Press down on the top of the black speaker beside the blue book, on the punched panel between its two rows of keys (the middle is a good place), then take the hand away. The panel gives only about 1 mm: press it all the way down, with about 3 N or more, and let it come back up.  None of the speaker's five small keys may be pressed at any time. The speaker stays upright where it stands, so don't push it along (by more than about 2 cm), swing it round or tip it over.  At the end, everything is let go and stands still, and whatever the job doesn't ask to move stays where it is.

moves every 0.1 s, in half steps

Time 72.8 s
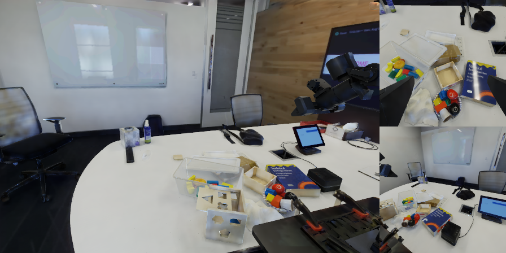C520 R612547422477565573594498533086

R502502506
R511508524498506499500
R522518548494512500500
R534526571493516498500
R550536590491520498500
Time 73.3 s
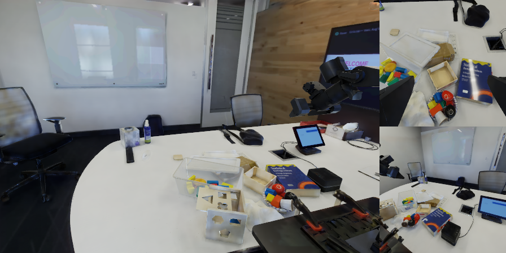C520 R618552433483568571597498525086

R567552606489524499500
R584566614487528499500
R603584617485530500500
R620600612485532500500
R638616601484532500500
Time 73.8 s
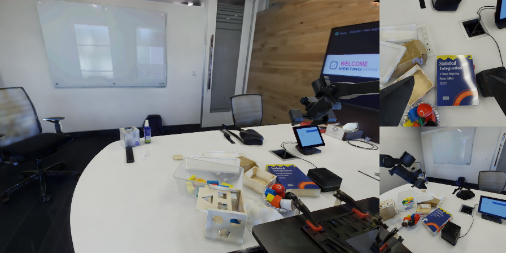C520 R643574460501577564600498500086

R649626587484532502500
R654634569487532504500
R655638550487532504500
R647638530487530504500
R636630512488526503500
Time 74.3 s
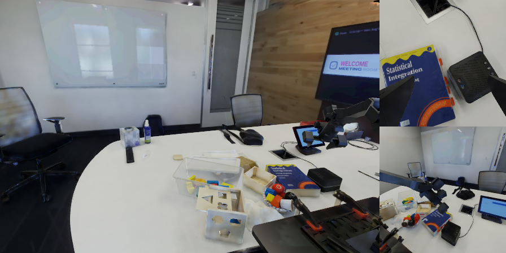C520 R680609472515585551596499473086

R618616500490522503500
R593598493492518502500
R568572491497514503500
R538544494499508502500
R516514498
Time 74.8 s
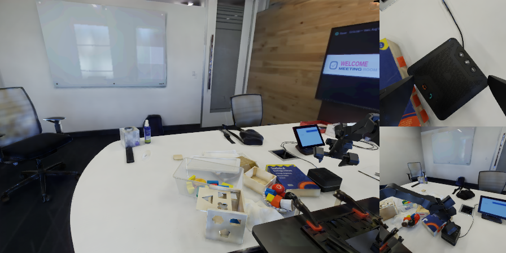C520 R698629470519588544592500462086

hold
R501498504
hold
hold
hold
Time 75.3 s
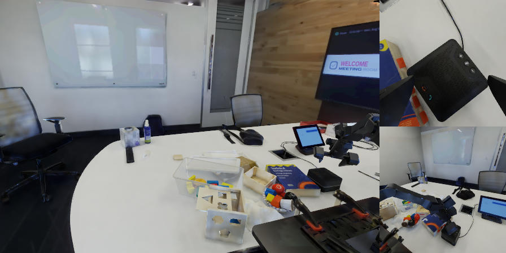C520 R698629470519587545592500461086

R501510502500500500460
R502520506500500500460
R502526508500500500460
R502526508500500500460
R502512506500500500471
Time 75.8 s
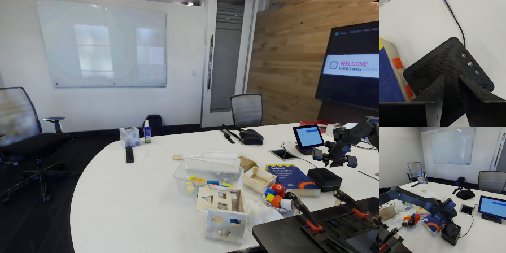C520 R699634471519588544592500461008

R499514502500500500483
R499516504
R501518502
R501516502
R501514502
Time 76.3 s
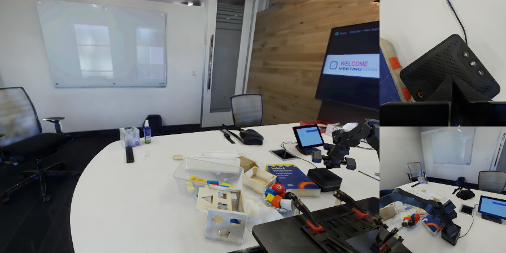C520 R699637472519588545592500462000

R501518502
R501512502
R501510502
R501508502
R501510502
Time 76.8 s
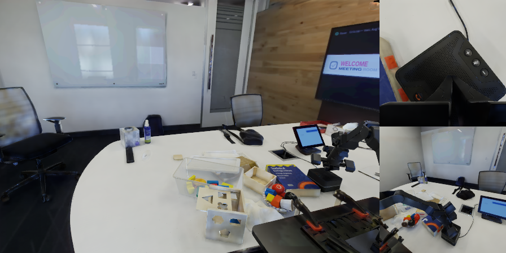C520 R699640472518588544592500462000

R500512500
R498512501
R500510500
R500510500
R500508500
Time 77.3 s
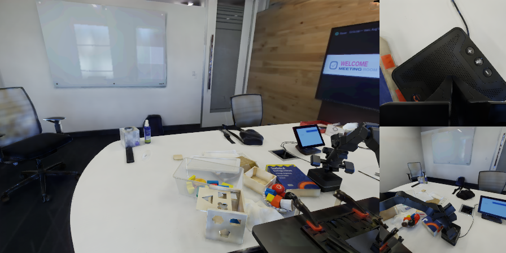C520 R699643472519588545592500462000

R498506501
R500510500
R501506502
R500508500
R501506502
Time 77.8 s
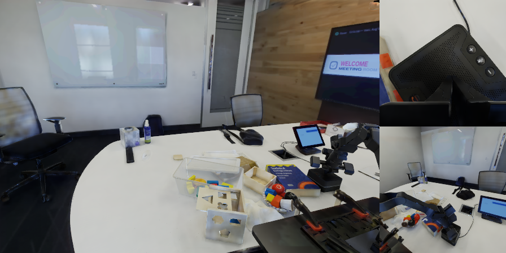C520 R699644472519588545592500462000

R500508500
R500510500
R498508501
R500504500
R499506498
R498504501
R499506498
R498506499
R498506499
R498506501
R499504498
R499504498
R499506498
R499506498
R499504498
R499492498
R499482498
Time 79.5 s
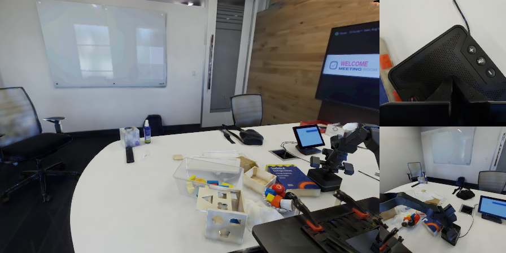C520 R699644472519587545592500462000

R500474500
R499466502
R501466502
R502466499
R501468502
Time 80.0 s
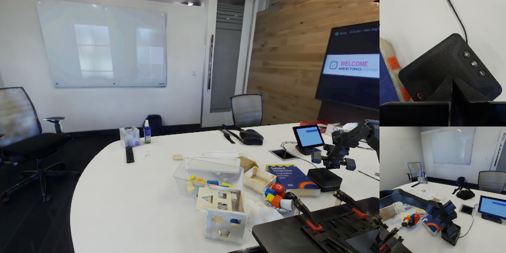C520 R699638472518588544592500462000

R500474500
R499472496499500498540
R493472491499500498540
R494470487500500500540
R494472485500500500540
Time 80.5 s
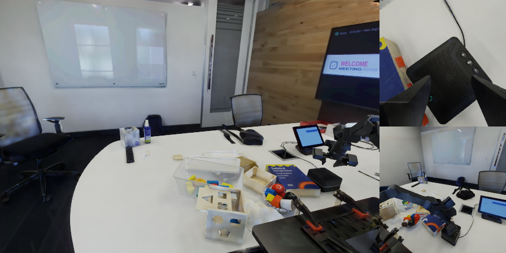C520 R698630470519588544592500462054

R494474485500500500538
R494472487500500500526
R494472487
R494476487
R498486492
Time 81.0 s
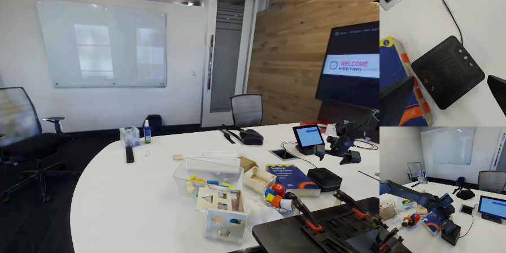C520 R696624467519588544592500462086

R498494501
hold
R501496502
hold
hold
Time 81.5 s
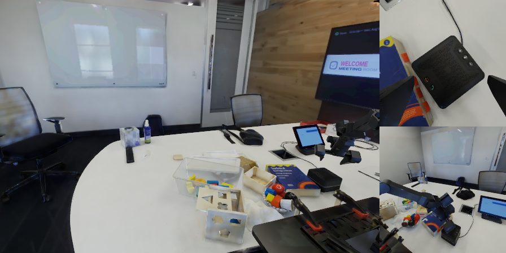C520 R696624467519588544592500462086

hold
hold
hold
hold
hold
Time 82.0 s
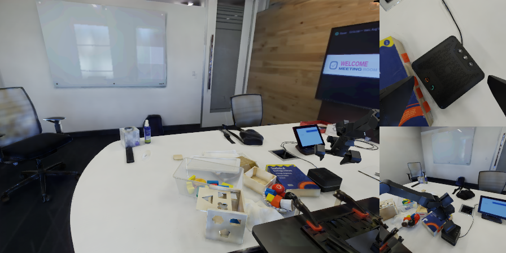C520 R696624467519588544592500462086

hold
hold
hold
hold
hold
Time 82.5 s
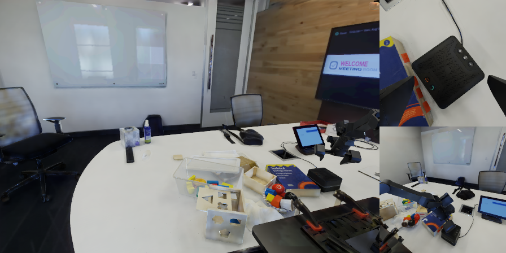C520 R696624467519588544592500462086

done
